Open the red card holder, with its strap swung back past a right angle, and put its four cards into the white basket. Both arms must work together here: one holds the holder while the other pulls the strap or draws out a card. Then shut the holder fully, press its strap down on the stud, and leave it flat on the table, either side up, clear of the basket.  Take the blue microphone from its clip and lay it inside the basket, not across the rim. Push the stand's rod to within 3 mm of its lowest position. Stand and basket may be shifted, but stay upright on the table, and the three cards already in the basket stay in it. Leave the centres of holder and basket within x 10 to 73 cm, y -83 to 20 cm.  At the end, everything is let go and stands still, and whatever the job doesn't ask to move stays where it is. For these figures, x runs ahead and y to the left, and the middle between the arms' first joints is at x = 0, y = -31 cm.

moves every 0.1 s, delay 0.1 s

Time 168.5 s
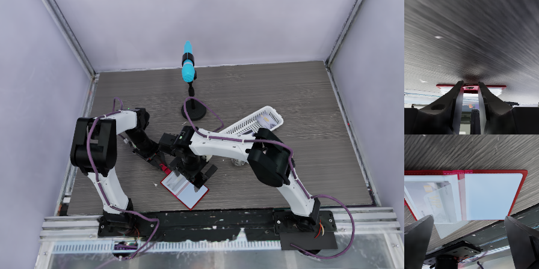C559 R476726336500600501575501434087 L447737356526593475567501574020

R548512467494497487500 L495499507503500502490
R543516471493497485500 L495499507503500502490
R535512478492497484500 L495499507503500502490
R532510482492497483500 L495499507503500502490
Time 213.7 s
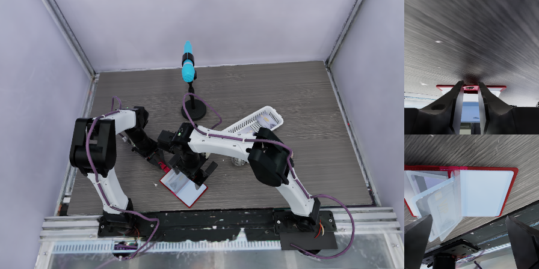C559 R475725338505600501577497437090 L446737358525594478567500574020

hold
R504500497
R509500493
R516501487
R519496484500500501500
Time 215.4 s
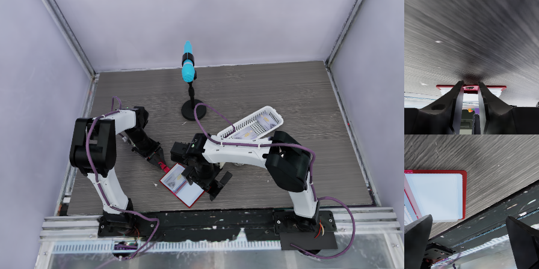C559 R485723329506600501578496438090 L446737358525594478567500574020

R476474521507501509500
R485483516505501505500
R490492512503501502500
R491497512
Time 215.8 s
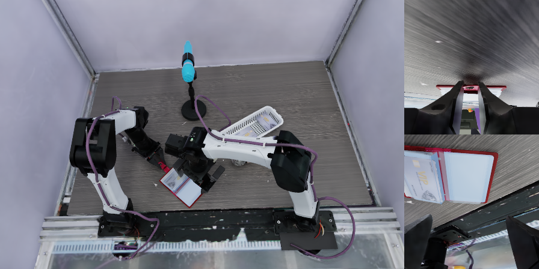C559 R479718333498600506578505438090 L446737358525594478567500574020

R490497513
R491495514
R494495513
R496494513502501500500
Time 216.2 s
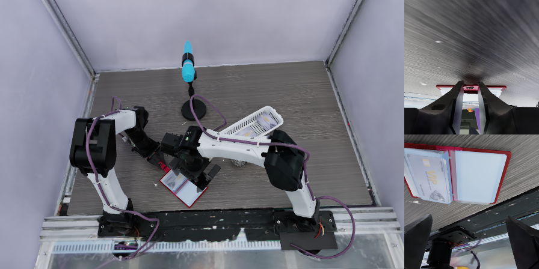C559 R475718334497600506578506438090 L446737358525594478567500574020

R497494513
R497494512
R499494511
R501495509
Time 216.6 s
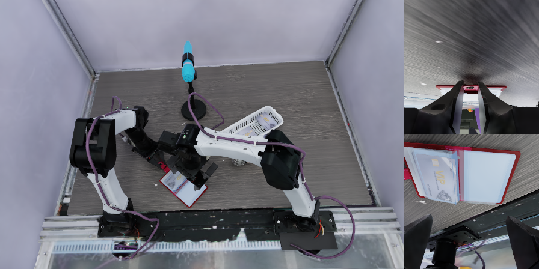C559 R473718336496600507578507437090 L446737358525594478567500574020

R504495508
R504495507
R503495507
R503495507
R502495507
R502496505
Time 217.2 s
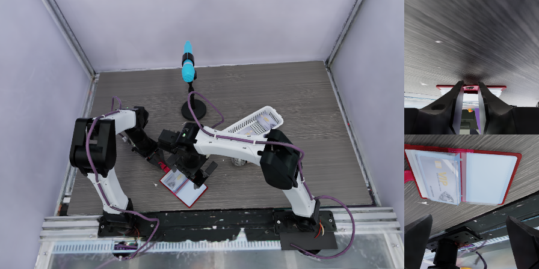C559 R473717338497600508577507437090 L446737358525594478567500574020

R501499502
hold
hold
hold
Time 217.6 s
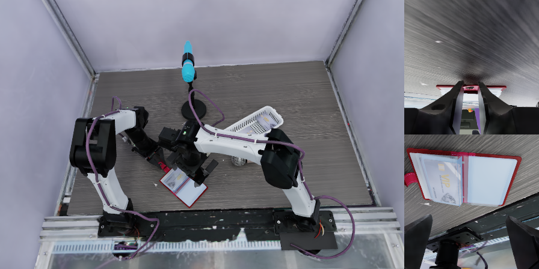C559 R474717338497600508577507437090 L446737358525594478567500574020

hold
R492508506498500498500
R485516512495501495500
R480523516493502492500
R485526514491502490500
R494521507490502490500
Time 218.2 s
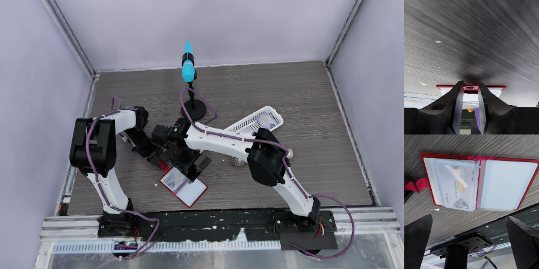C559 R466723344502600506577502436090 L446737358525594478567500574020

R499514500491501492500
R502509496491501493500
R503508495492500494500
R502509495492500494500
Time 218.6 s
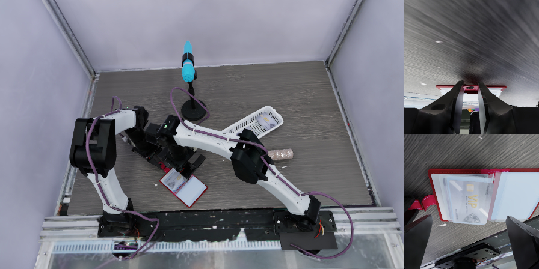C559 R464727347508600501576494435090 L446737358525594478567500574020

R504508495493501495500
R505508494494501496500
R506507493494501497500
R504508494495501498500
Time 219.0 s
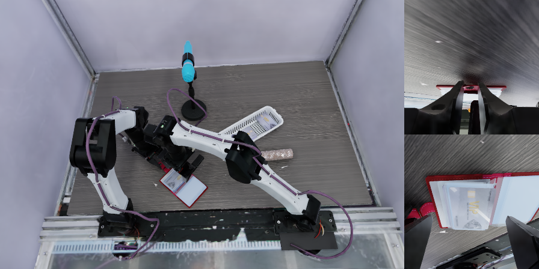C559 R464730347512599498576490436090 L446737358525594478567500574020

R504509494495501498500
R503508494495501498500
R503507494496501499500
R503505495496501499500
